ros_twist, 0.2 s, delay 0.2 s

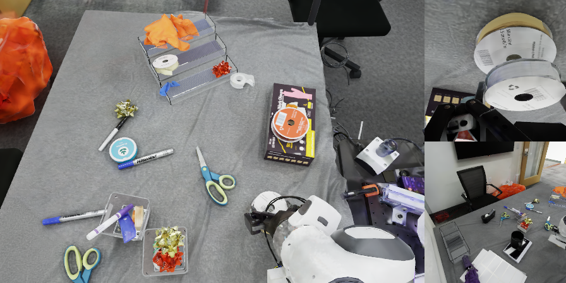R 407 -43 64, 11 -55 -83, 98 22 -1, 82. Camera 539 137 742, 3 -46 -89, -100 -7 0

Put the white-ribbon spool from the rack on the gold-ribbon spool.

twist: {linear: {x: 0.000, y: -0.002, z: 0.001}, angular: {x: 0.00, y: 0.00, z: 0.00}}
gripper: {position: 0.042}
